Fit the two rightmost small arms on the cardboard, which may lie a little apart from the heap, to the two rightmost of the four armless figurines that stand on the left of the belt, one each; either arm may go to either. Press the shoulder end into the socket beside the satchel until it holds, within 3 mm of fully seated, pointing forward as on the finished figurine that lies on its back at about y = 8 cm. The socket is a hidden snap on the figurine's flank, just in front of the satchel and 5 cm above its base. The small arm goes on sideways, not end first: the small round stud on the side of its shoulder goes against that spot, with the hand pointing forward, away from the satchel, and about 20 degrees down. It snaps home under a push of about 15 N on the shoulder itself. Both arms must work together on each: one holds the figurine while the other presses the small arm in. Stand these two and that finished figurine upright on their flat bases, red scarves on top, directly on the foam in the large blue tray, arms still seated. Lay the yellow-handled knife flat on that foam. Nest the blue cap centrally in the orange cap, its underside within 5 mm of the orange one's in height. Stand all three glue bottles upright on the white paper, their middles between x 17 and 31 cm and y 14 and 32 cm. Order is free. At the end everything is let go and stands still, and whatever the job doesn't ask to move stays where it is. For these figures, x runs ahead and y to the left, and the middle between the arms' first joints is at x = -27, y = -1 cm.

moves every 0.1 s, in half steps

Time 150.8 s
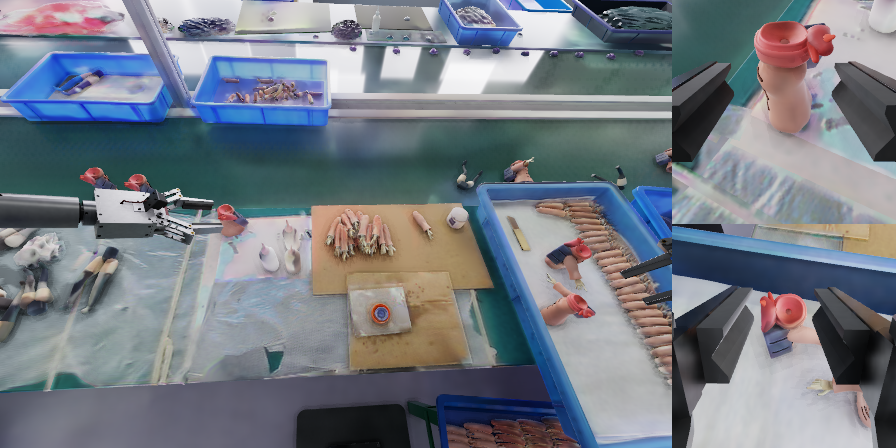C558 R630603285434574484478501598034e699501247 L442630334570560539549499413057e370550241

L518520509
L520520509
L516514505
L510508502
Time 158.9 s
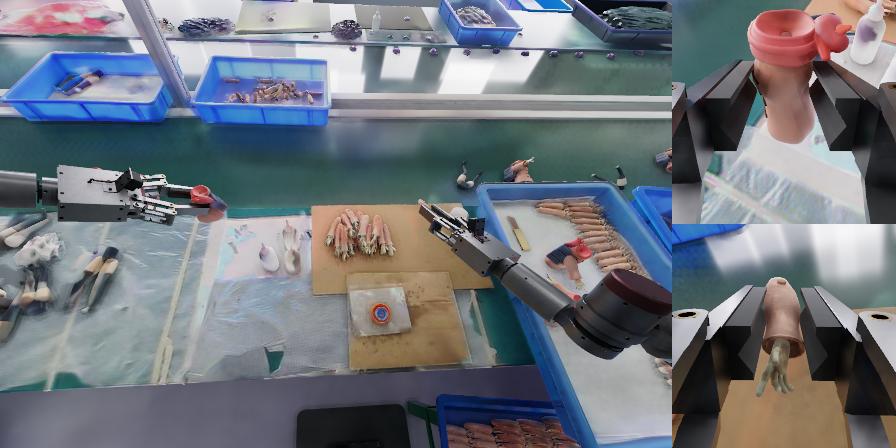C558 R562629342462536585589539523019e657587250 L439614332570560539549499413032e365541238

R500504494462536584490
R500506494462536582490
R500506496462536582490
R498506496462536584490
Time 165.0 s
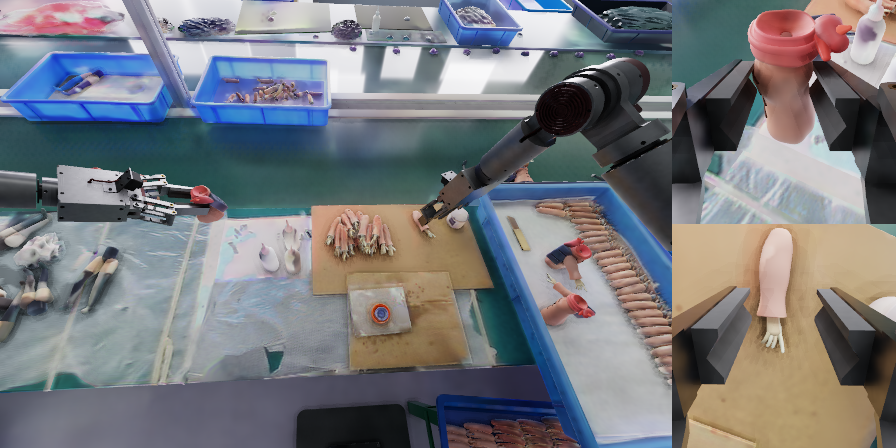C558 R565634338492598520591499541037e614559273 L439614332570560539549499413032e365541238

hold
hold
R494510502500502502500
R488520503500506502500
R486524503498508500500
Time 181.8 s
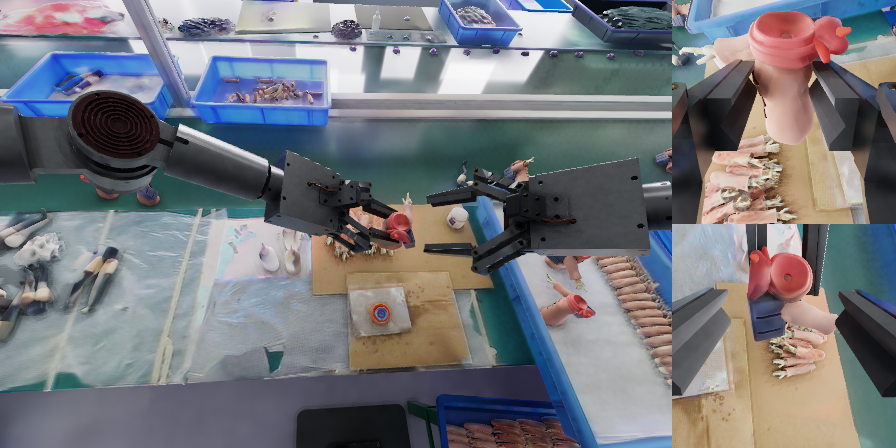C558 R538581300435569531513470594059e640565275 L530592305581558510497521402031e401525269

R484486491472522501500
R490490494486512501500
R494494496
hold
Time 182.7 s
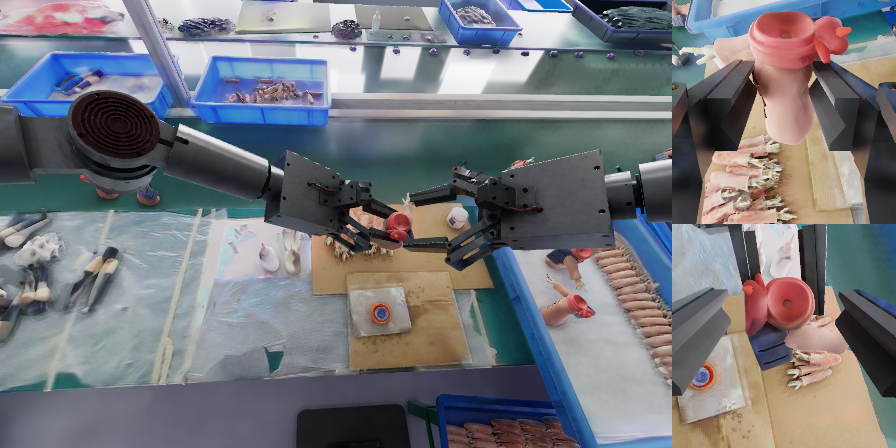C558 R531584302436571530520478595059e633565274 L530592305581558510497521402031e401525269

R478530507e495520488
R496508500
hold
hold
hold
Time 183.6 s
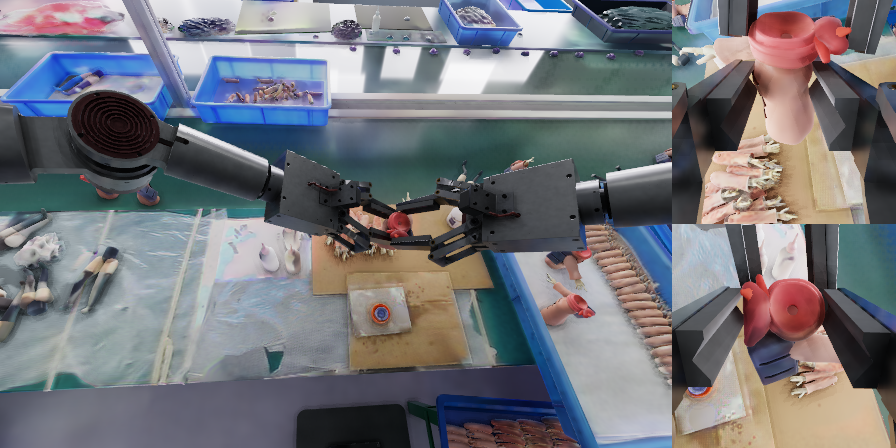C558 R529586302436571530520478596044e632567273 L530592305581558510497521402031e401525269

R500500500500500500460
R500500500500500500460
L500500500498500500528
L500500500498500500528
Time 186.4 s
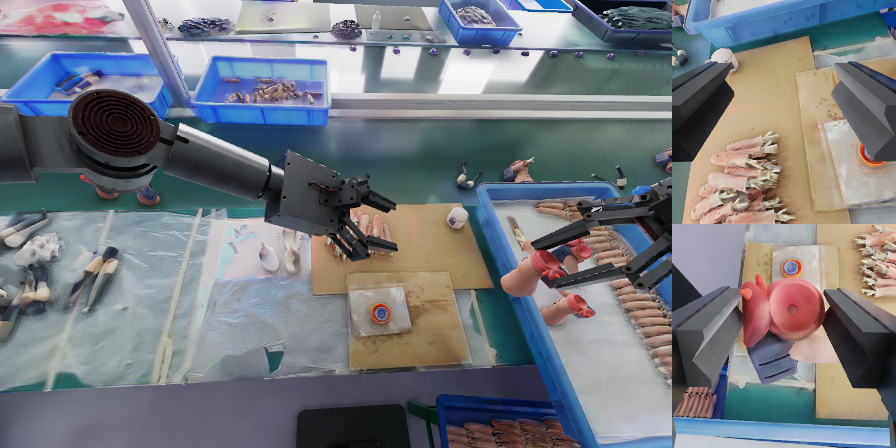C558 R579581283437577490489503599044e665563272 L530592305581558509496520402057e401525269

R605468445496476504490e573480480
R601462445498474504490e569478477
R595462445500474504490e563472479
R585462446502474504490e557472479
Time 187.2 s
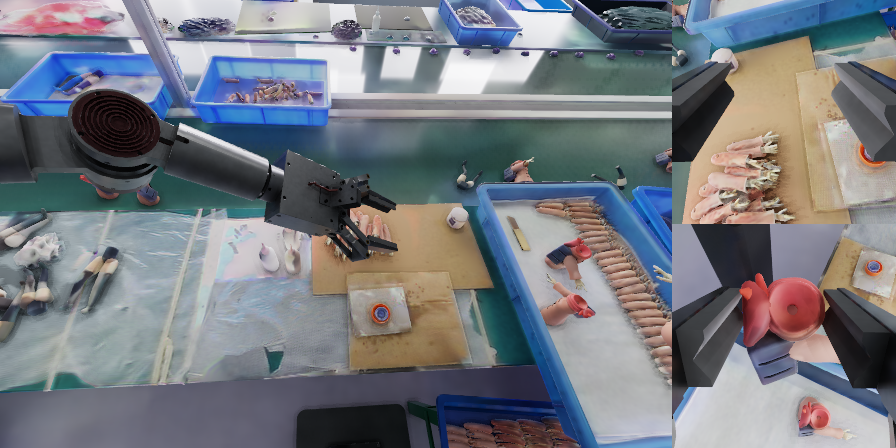C558 R612566262440574470454499589044e686553265 L530592305581558509496520402057e401525269

R523490485502492500490e512490495
R508496494e504494498
hold
hold
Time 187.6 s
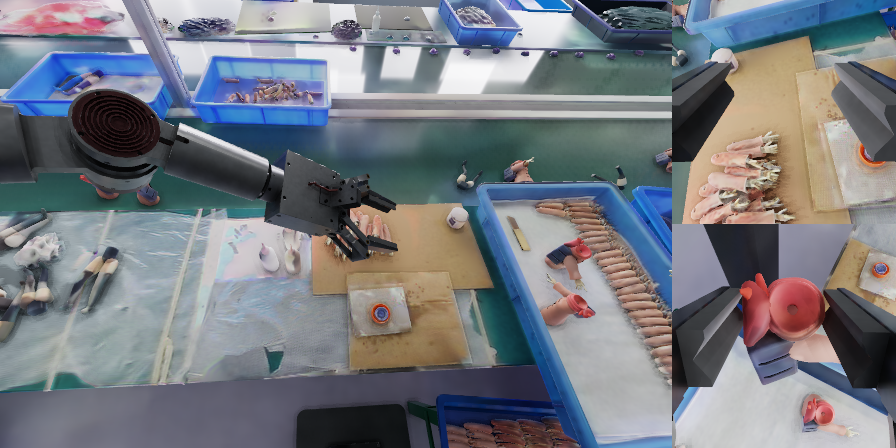C558 R614565261441575469452498588044e688552264 L530592305581558509496520402057e401525269

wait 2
R500506502e502504496
R496524506498500502490e507516488
R494548508496500504490e511530475
R496574508496498504490e516542463
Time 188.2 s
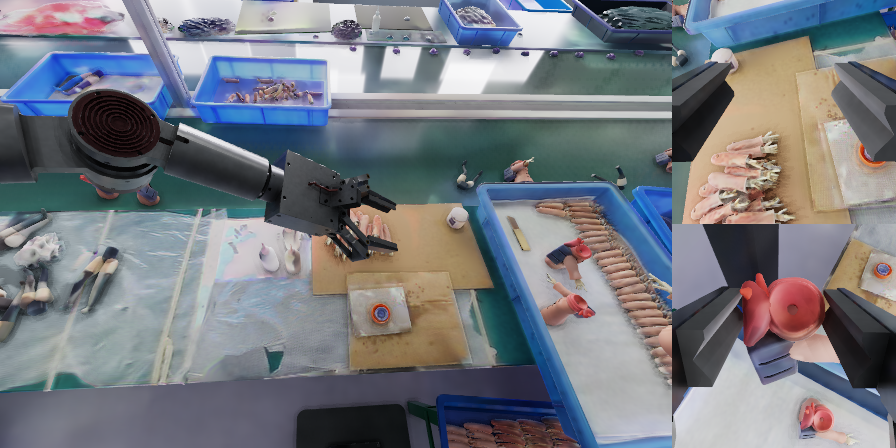C558 R613572262440573467450497587044e690556260 L530592305581558509496520402057e401525269

R502594506e518546451
R510612500494500500490e523546441
R518624491494498498490e525544433
R529626479494498496490e525538431
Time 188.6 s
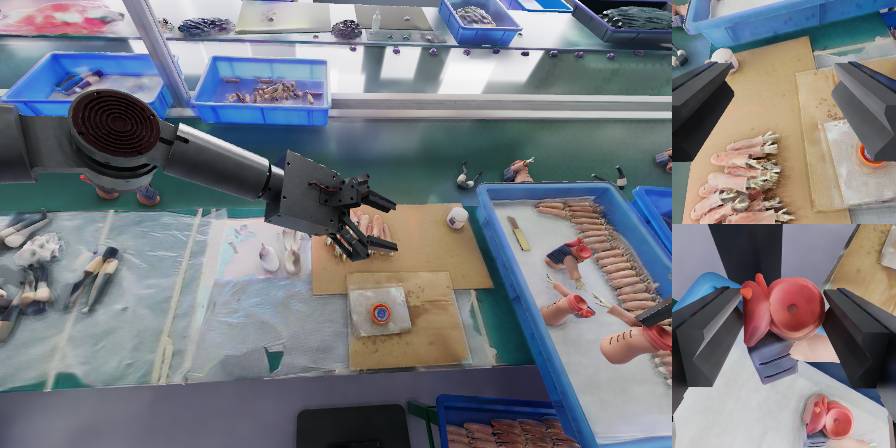C558 R616596263440572465447498585044e694565248 L530592305581558509496520402057e401525269

R535618472496496496490e523530431
R538604466496496494490e521520439
R534580468496498494490e516512453
R523548479e509506470
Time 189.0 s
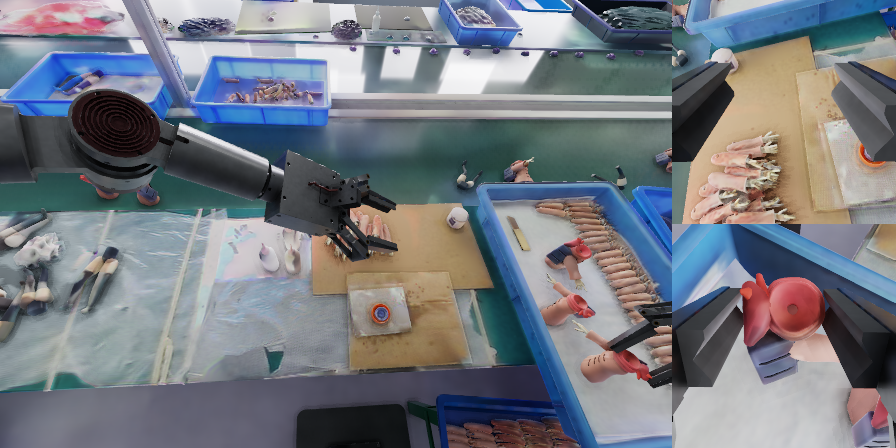C558 R623615257444574463445500584044e698569238 L530592305581558509496520402057e401525269

R508520490e505502488
R500504496
R500500500
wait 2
R500512500
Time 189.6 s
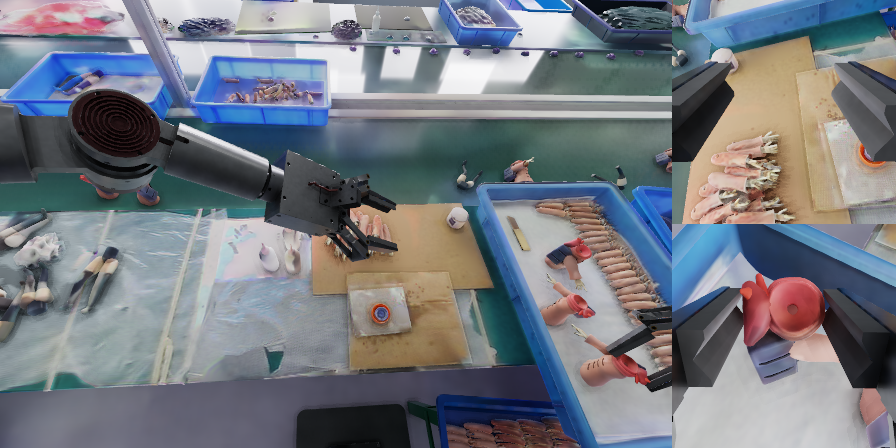C558 R623617257444574463445501584044e698570236 L530592305581558509496520402057e401525269

R500524500
R500528500500500498490
R500528500
R500522500
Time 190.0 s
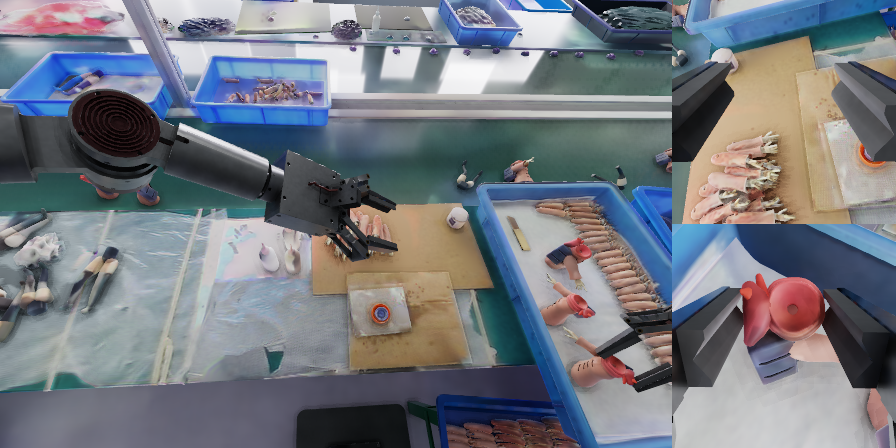C558 R623622257444574463445501584044e698571235 L530592305581558509496520402057e401525269

R500512500
R498508500
R500504500500498500517
R500502500500498500517
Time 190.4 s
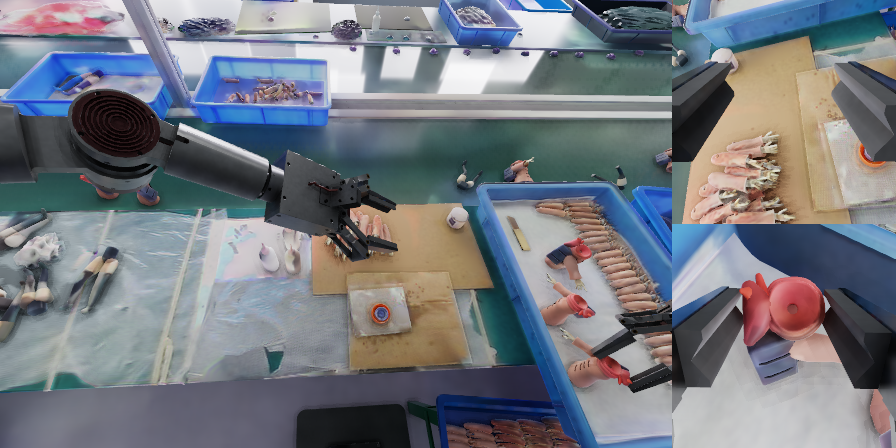C558 R623623256444574462445501583050e698571234 L530592305581558509496520402057e401525269

R500502500500500500514
hold
hold
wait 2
R517466513
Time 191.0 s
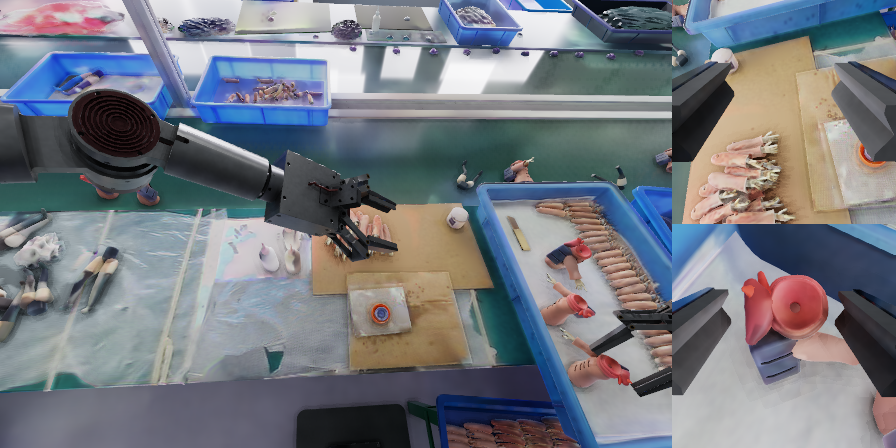C558 R624623257445574462445501583058e698571235 L530592305581558509496520402057e401525269

R533430524
R529430517
R517442511
R513446511
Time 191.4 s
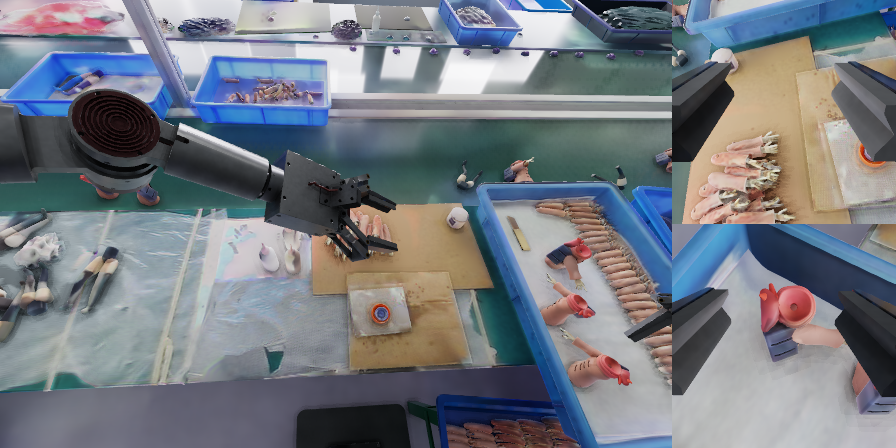C558 R629609260445574462445502583058e700565239 L530592305581558509496520402057e401525269

R513444511
R510468506
R504492502
hold
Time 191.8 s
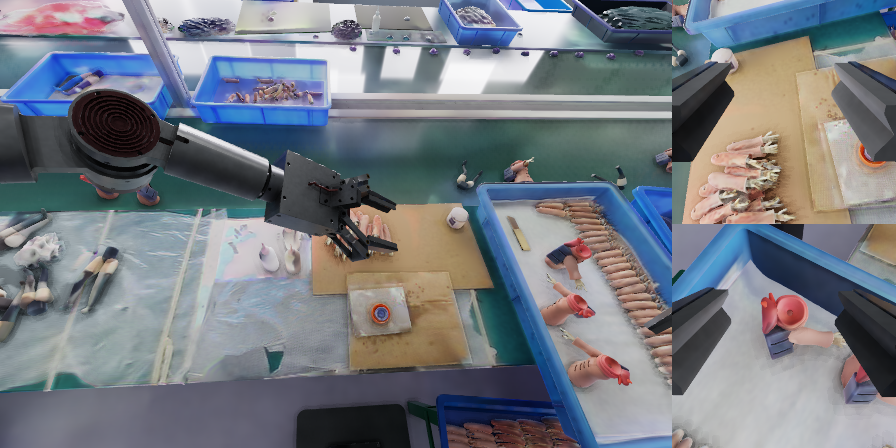C558 R630603261444574462445501583058e701562242 L530592305581558509496520402057e401525269

hold
hold
hold
hold
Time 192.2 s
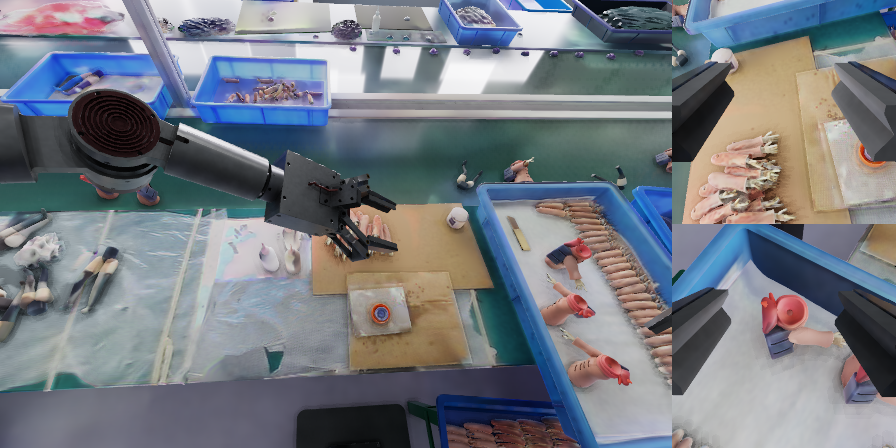C558 R630603261444574462445501583058e701562242 L530592305581558509496520402057e401525269

hold
hold
hold
hold
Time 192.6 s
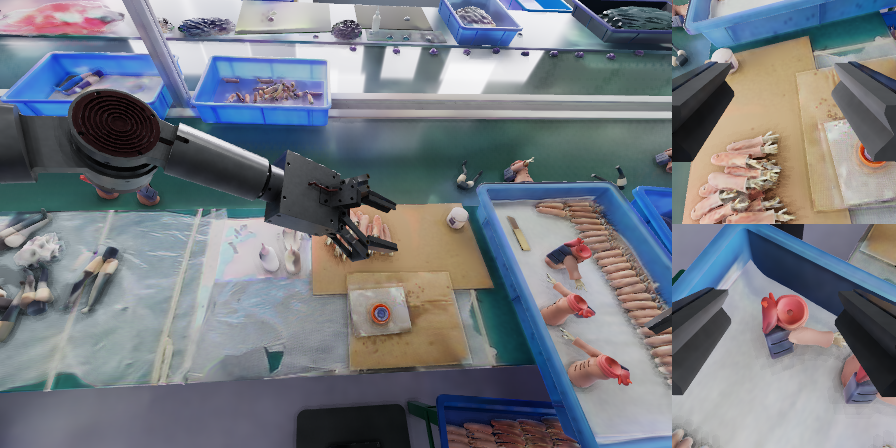C558 R630603261444574462445501583058e701562242 L530592305581558509496520402057e401525269

hold
hold
hold
hold
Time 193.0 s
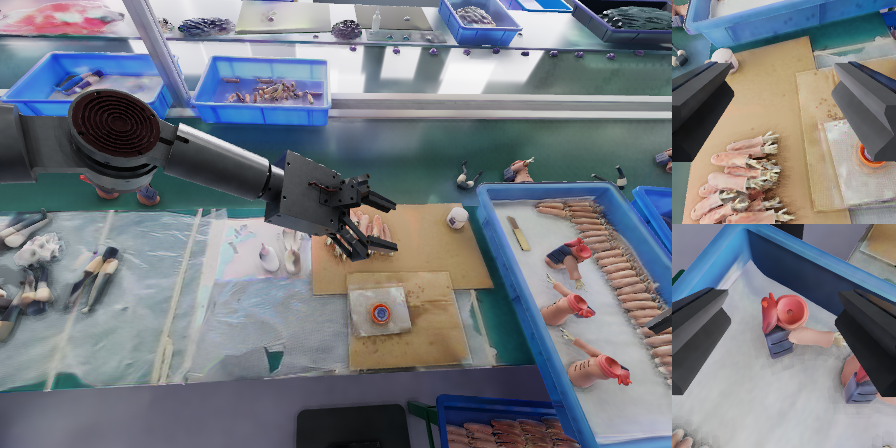C558 R630603261444574462445501583058e701562242 L530592305581558509496520402057e401525269

done
